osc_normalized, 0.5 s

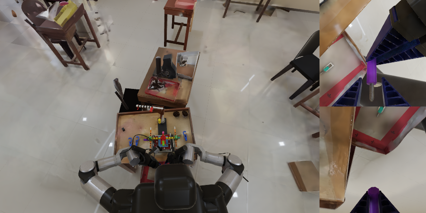R 234 -14 116, -6 45 -89, -96 -27 -7, 13. L 229 23 138, -10 -69 -72, -63 -52 58, 29. Camera 51 19 1338, 50 -1 -87, -4 -100 -2

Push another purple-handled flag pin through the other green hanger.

[0.000, 0.000, 0.000, 0.000, 0.000, 0.000, 1.00, -0.007, -0.056, -0.056, 0.000, 0.000, 0.000, 0.43]
